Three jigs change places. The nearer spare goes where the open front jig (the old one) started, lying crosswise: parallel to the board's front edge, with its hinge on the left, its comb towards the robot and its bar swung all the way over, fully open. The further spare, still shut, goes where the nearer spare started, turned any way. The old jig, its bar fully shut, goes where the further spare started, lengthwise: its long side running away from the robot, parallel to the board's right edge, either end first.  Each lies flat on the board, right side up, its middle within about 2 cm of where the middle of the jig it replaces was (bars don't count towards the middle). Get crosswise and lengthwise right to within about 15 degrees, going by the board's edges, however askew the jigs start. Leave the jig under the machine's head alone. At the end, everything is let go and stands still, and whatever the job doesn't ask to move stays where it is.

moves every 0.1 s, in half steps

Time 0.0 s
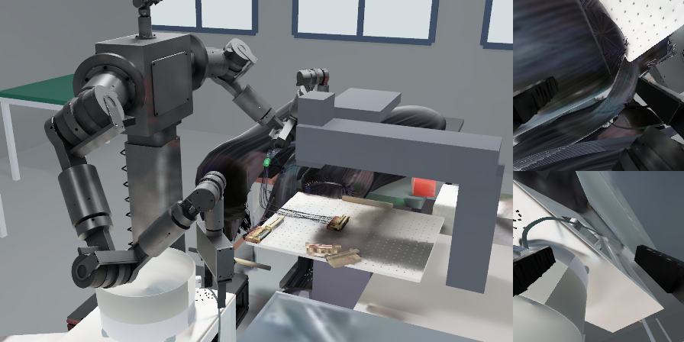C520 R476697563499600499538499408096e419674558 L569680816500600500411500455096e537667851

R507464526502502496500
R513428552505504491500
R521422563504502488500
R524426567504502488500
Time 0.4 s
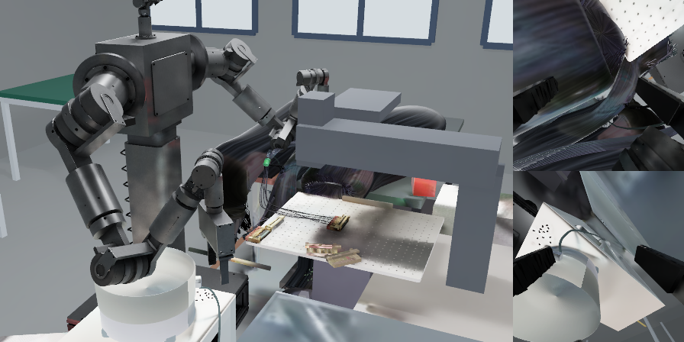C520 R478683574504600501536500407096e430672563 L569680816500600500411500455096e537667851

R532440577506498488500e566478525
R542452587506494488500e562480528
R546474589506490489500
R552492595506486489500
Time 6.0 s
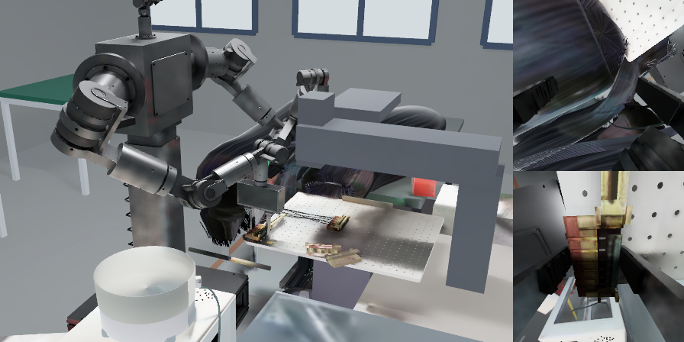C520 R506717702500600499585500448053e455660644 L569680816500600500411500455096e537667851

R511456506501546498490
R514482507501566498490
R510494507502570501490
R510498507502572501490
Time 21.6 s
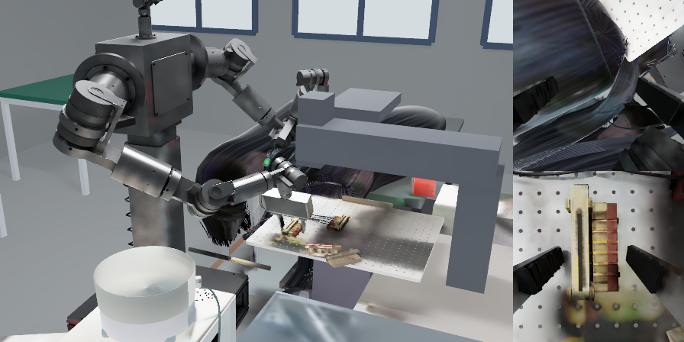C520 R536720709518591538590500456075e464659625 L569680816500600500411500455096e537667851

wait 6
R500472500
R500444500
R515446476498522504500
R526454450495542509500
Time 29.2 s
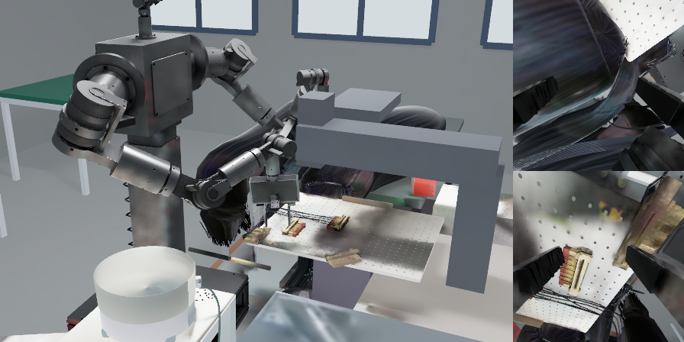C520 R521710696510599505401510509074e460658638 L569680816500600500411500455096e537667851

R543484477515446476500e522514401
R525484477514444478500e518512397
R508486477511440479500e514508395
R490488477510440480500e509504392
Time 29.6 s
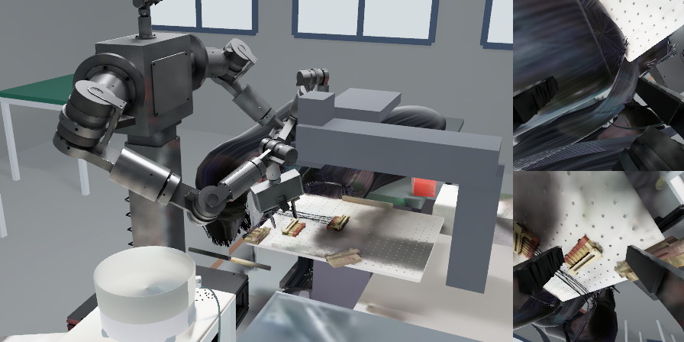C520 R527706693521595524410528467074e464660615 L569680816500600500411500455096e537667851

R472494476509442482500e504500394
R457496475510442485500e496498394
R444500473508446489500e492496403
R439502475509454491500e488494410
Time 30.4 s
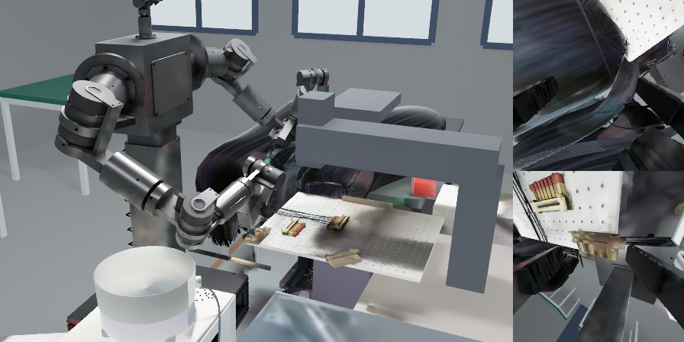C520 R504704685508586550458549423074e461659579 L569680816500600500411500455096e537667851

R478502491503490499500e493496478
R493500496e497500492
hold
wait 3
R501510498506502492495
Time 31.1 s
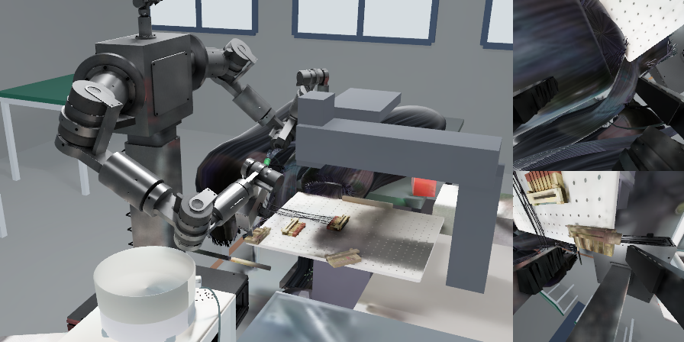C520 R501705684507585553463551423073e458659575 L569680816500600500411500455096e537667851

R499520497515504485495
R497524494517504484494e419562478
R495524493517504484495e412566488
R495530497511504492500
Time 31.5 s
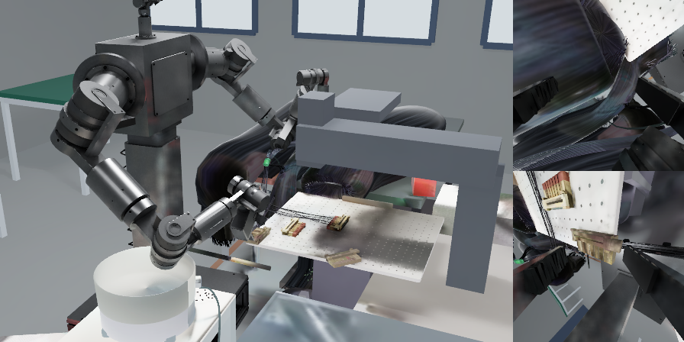C520 R501709684518576562467564431067e444669571 L569680816500600500411500455096e537667851

R495536497
R497526501e475526521
R498518499e474526525
R508508520
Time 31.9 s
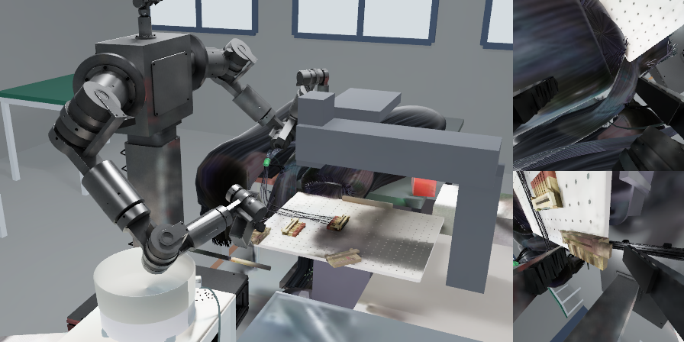C520 R501715684519576562467565431067e440674574 L569680816500600500411500455096e537667851

R516502538
R512490529
R504480513498500499500e503506524
R505462512497504496500e506504523
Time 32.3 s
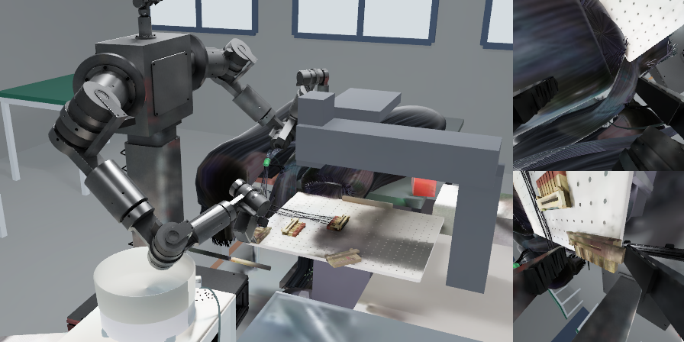C520 R504712688520577561467564431067e443674580 L569680816500600500411500455096e537667851

R505446516499504497500
R512444520495506493500
R517442527492510489500
R517452536483510493495
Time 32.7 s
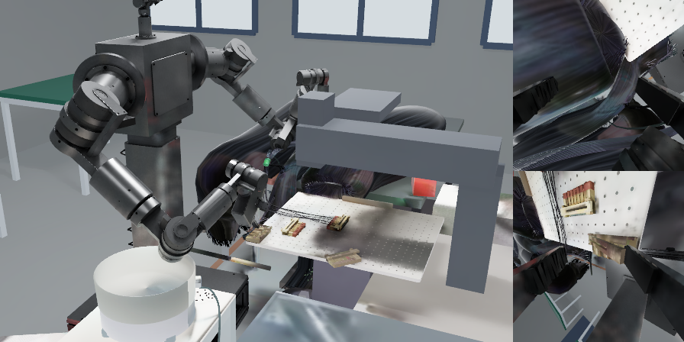C520 R506700693527579555466561429065e450671587 L569680816500600500411500455096e537667851

R522460541476508494495
R522466548472502497491
R522476550469498499491e556458617
R524482549466496496491e541460625
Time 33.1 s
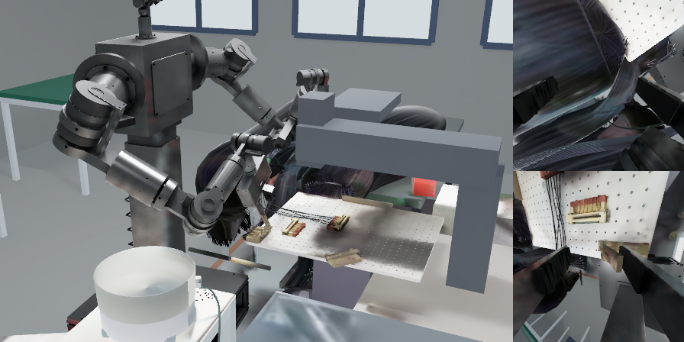C520 R511695702530589534466543417054e463662608 L569680816500600500411500455096e537667851

R522486550467496494491
R521492547467496490491
R522496541468496488491e504468601
R517502536472494490491e489482596
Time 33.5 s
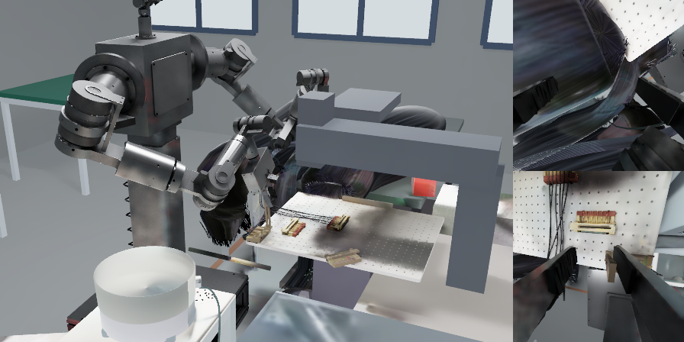C520 R517694710536593512471523407041e467653629 L569680816500600500411500455096e537667851

R506504537477490492491
R508508529480488492492
R508512527484488492495e479498552
R510514528489488492500e471512548
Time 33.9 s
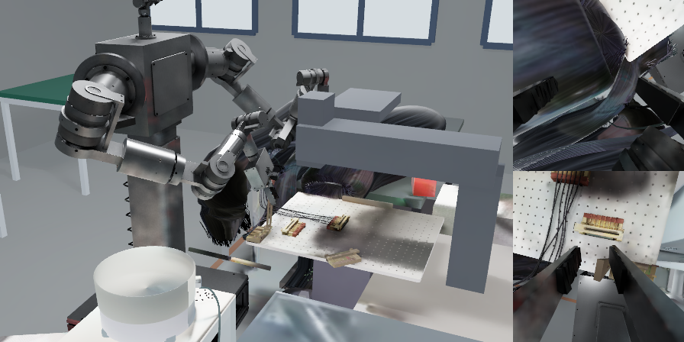C520 R519696716542591501480511403033e465651641 L569680816500600500411500455096e537667851

R508518536494488495500
R511520531495484493510
R510522523497482492510e474524511
R510524512502480488519e465546493
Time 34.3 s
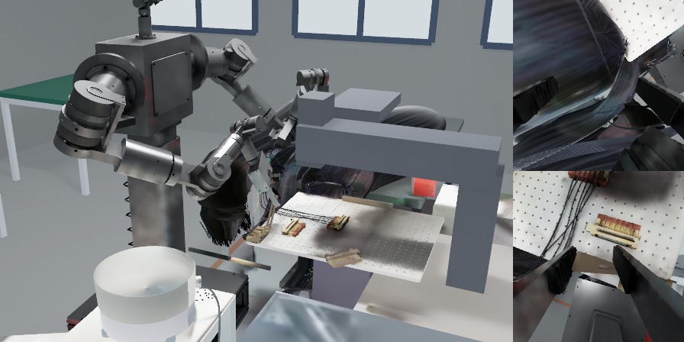C520 R522700722548588505494509401048e460654645 L569680816500600500411500455096e537667851

R508528506503478486516
R509528500501482489517
R508526497501484494513e473536483
R508528497500488496512e466536491
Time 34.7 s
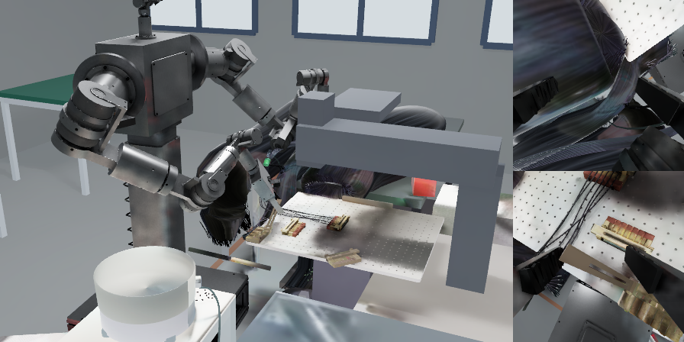C520 R524706723553584513509510401074e456662640 L569680816500600500411500455096e537667851

R504532500501492498509
R504530505
R503530506
R496528507e474514516
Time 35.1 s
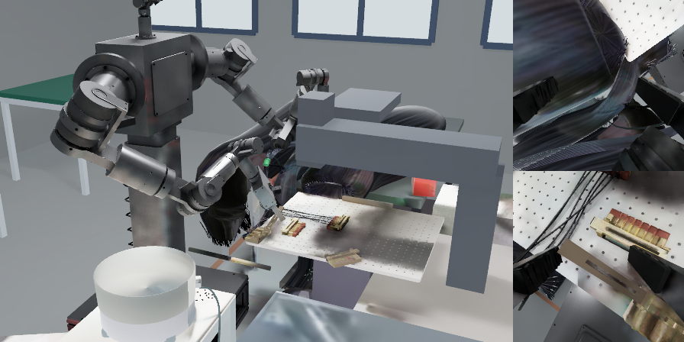C520 R525712724553583515511510401080e453665640 L569680816500600500411500455096e537667851

R491526504e469518516
R486518506
R487508507
R487502507
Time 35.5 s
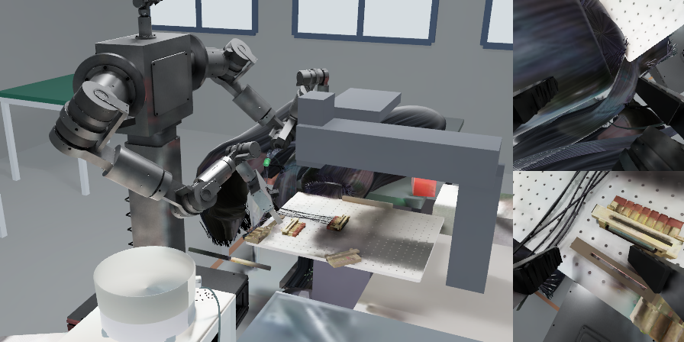C520 R523715725553583515511510401080e448667642 L569680816500600500411500455096e537667851

R485500508
R491500504e484506510
Re487506507
hold
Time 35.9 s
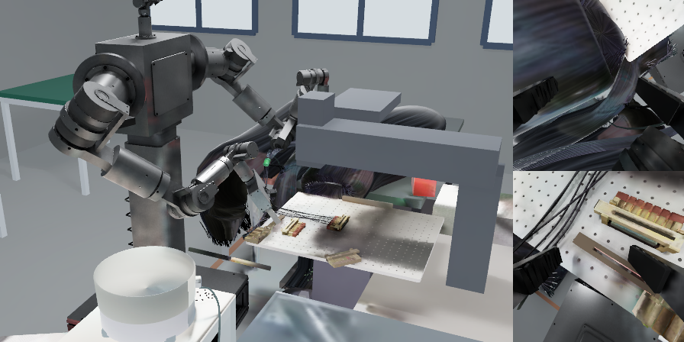C520 R521715725553583515511510401080e447668643 L569680816500600500411500455096e537667851

hold
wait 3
R506470489498498499500
R514440478498496499500
R537460442496488498500
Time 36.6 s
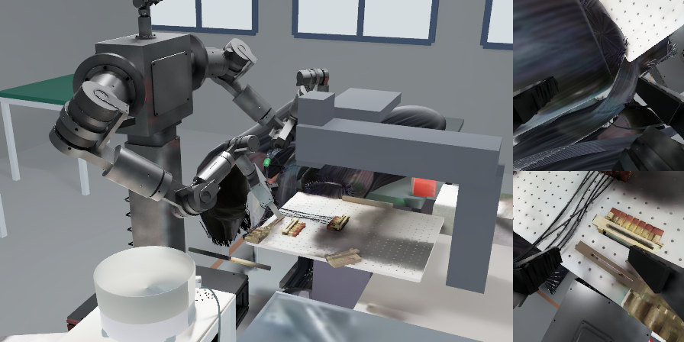C520 R523708722553583516515509402080e450667639 L569680816500600500411500455096e537667851

R554484409493480496500
R559496395493480496500
R558496397493480496500
R561496396493484496500
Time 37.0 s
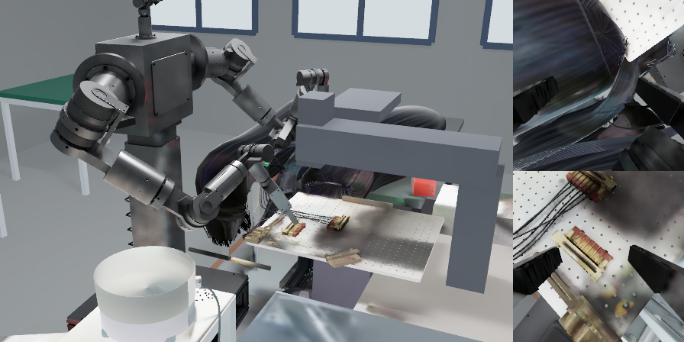C520 R534706703552583520529504405080e455668622 L569680816500600500411500455096e537667851

R563496396495488497500
R560496403495490497500
R558498406496492498500
R560498407
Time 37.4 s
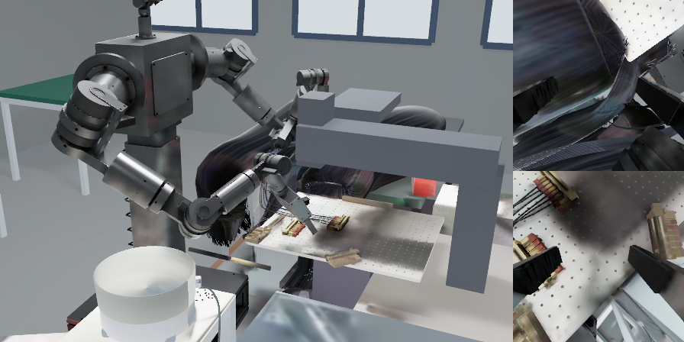C520 R548705680552583522538501408080e460665604 L569680816500600500411500455096e537667851

R561498408498498499500
R560498412
R558498411
R561498410
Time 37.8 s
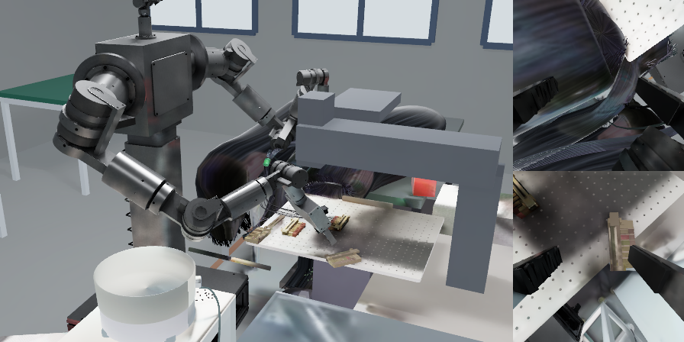C520 R561705661552583522539500408080e462662594 L569680816500600500411500455096e537667851

R561498410
R533498450
R506500488
hold
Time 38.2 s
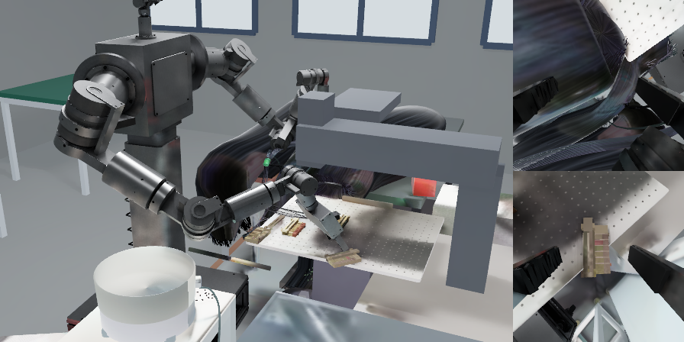C520 R567705652552583522539500408080e463659591 L569680816500600500411500455096e537667851

hold
R508516502
R515534506
R514540507499498502500
R515540506
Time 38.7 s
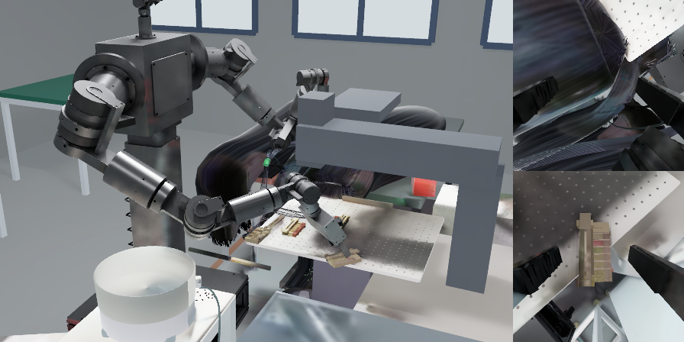C520 R571712653551583522539500408080e464660593 L569680816500600500411500455096e537667851

R508538502
R499540502e486518518
R497532501e486518518
R496522503
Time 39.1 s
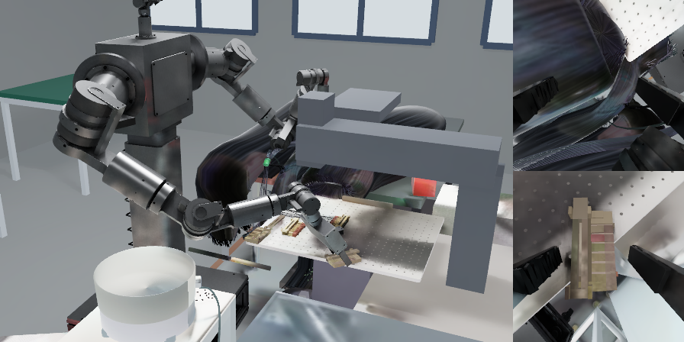C520 R571719653551583522539500408080e462662597 L569680816500600500411500455096e537667851

R500512500500498500460
R500504500500498500460
R500500500500500500485
R500500500500500500488
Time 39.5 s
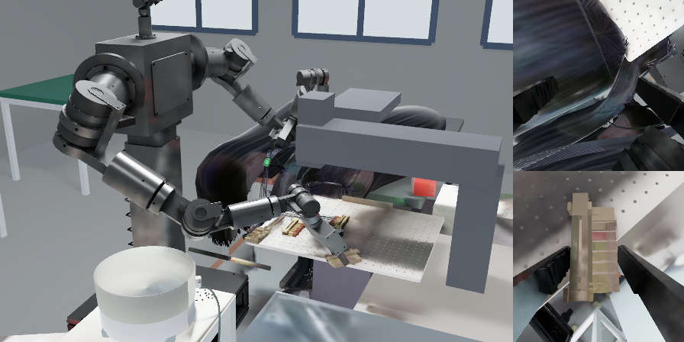C520 R571720653551583522540500408052e462662597 L569680816500600500411500455096e537667851

R500500500500500500488
R500500500500500500488
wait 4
R493476505500494500490
R487454511500486500490
R471470525501468498490
R451490542500450500490
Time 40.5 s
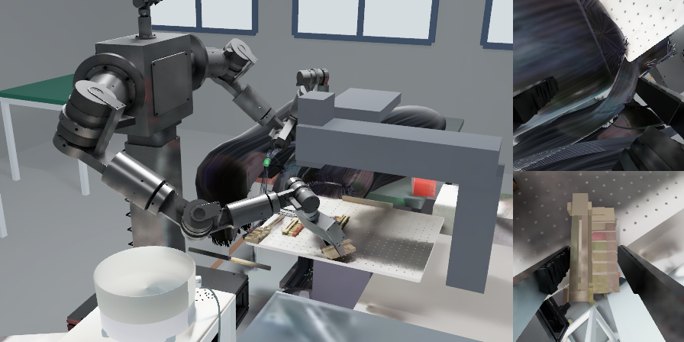C520 R566714658546583532557500418053e462662594 L569680816500600500411500455096e537667851

R444502543500444500490
R447500545500444500490
R456514538500456500490
R466524530500466500490
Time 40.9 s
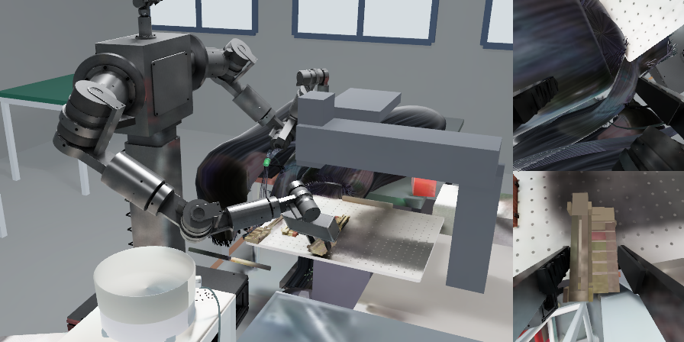C520 R555716667531583547584500445053e461662593 L569680816500600500411500455096e537667851

R481526515500482500490
R497524505e491512518
R499516502500500500522e493510514
R499504502502500501522
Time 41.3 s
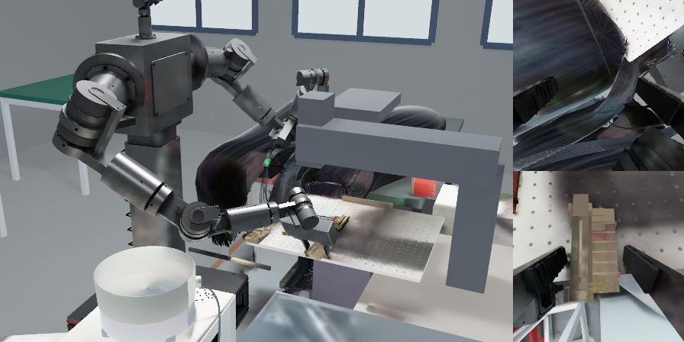C520 R554720668529583548586500449070e460664595 L569680816500600500411500455096e537667851

R500500500500500500507
hold
hold
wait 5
R500468500
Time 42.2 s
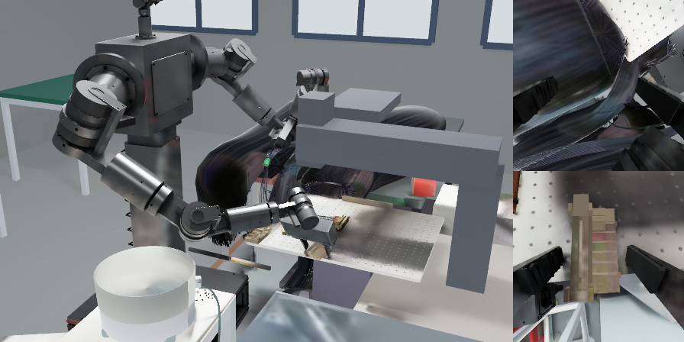C520 R553718669529583548586500449074e461663595 L569680816500600500411500455096e537667851

R499436502
R486446536500498500500
R471464568500496500500
R462482586501494498500
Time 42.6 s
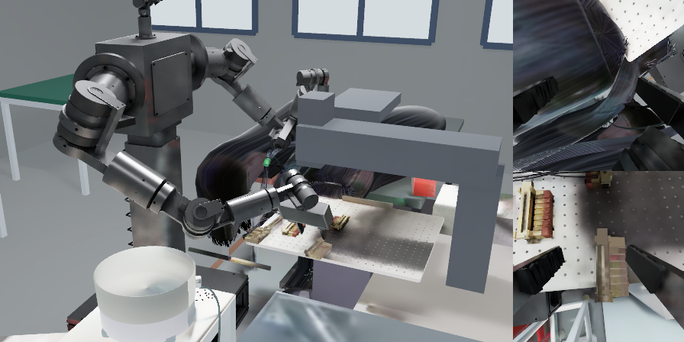C520 R549709678528583549587500451074e462662598 L569680816500600500411500455096e537667851

R458494593503494499500
R456498597502494501500
R456496597500494500500
R456496597501494498500
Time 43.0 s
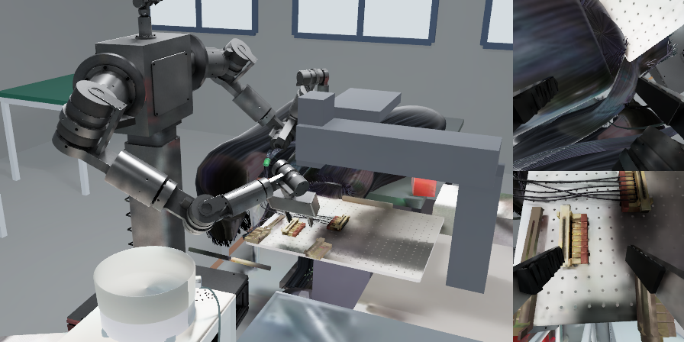C520 R540708699526582551589500454074e462663608 L569680816500600500411500455096e537667851

R456496597503494499500
R473498556
R493498514
hold
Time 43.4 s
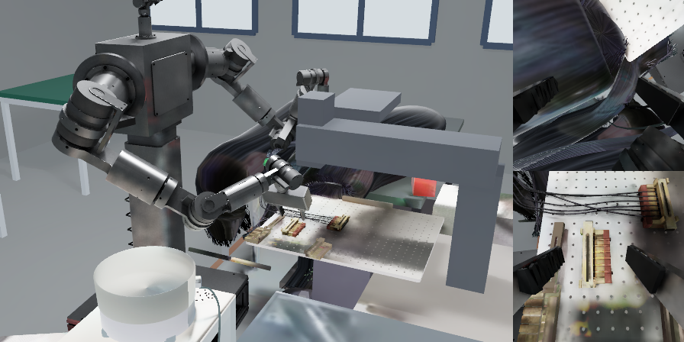C520 R535707709525582552590500456074e461664614 L569680816500600500411500455096e537667851

hold
R502532501
R502564501
R497560501
R497546501
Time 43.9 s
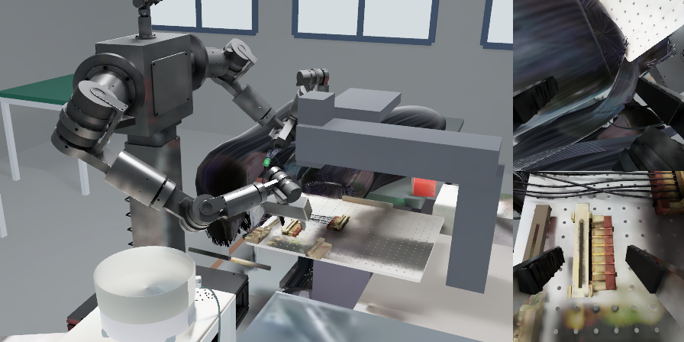C520 R536718709525582552590500456074e458666615 L569680816500600500411500455096e537667851

R497524501500500500466
R497506501500500500466
R500500500500500500489
R500500500500500500489
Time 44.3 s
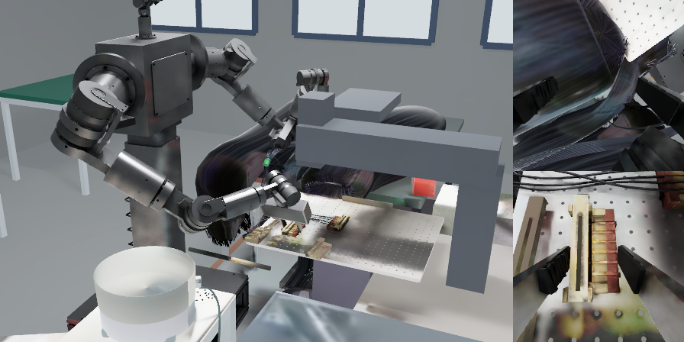C520 R536720709525582552590500456052e458667615 L569680816500600500411500455096e537667851

R500500500500500500489
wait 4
R501468498500502500490
R503438495500504500490
R530452459500534500490
R552472426498562499490
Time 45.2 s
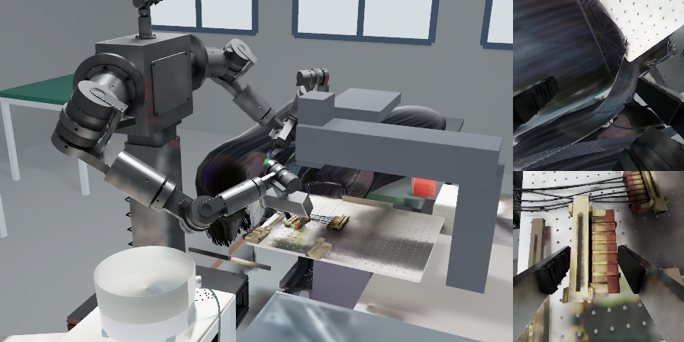C520 R540711703534582546580500440052e459666613 L569680816500600500411500455096e537667851

R556488414500570500490
R561498410501576498490
R561500410500576500490
R559498413500574500490
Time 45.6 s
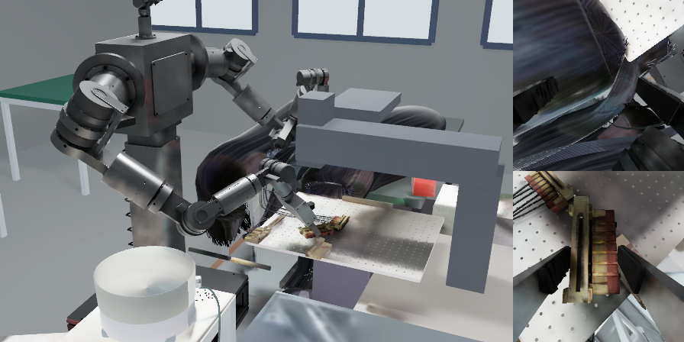C520 R553710682554582518532500405052e457667613 L569680816500600500411500455096e537667851

R563498413500574500490
R563498413500574500490
R565498414501574498490
R564500416500574500490
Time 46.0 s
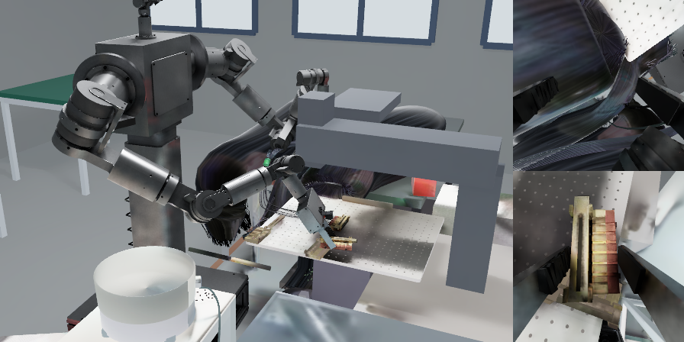C520 R567711662555582485474500403052e462661622 L569680816500600500411500455096e537667851

R540524449500548500490
R521548477500524500490
R507544490500510500490
R500526500
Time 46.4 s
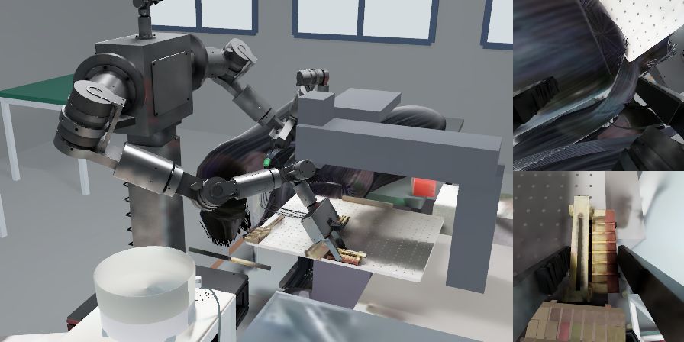C520 R572718657552582476458500409053e466655629 L569680816500600500411500455096e537667851

R498514499500500500522
R500504500500500500522
R500500500500500500507
hold
